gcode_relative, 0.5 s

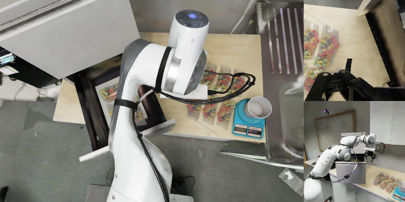R 638 -218 318, -15 10 -98, 3 100 9, 82. Camera 438 -208 952, 24 12 -96, 3 -99 -11

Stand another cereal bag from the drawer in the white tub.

G91 G1 X-13.1 Y61.9 Z11.0 A-2.0 B3.7 C5.5 S81.5
